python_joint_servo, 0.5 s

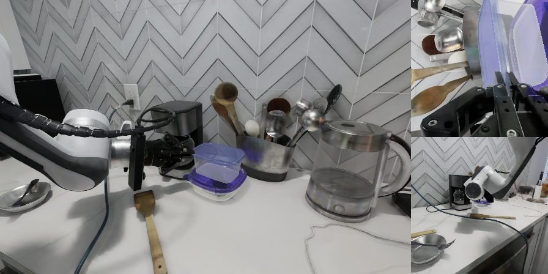R joints -13 11 18 -128 -123 126 54, 685 -77 131, 77 -60 -20, -16 12 -98, 9. Camera 242 -422 400, 78 51 -36, 53 -84 -3
arm.servo_j([-0.226, 0.195, 0.318, -2.227, -2.155, 2.207, 0.937])
arm.gripper.move(0.009)

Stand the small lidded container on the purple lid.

arm.servo_j([-0.223, 0.214, 0.316, -2.231, -2.169, 2.192, 0.955])
arm.gripper.move(0.000)
